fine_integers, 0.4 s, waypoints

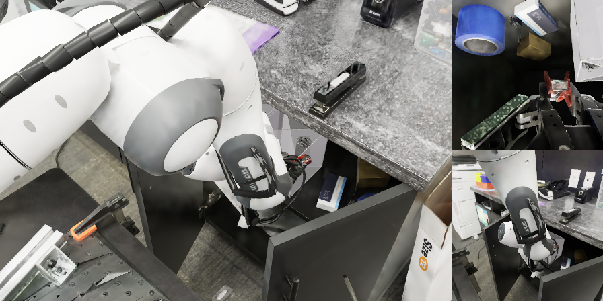R 756 50 211, 80 -15 -58, 19 98 1, 26. Camera 122 -360 1052, 48 48 -73, 71 -70 0
75594,4978,21120,2148,21822,-1027,2607

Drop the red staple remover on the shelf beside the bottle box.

78630,4395,17799,2093,21549,-1078,0
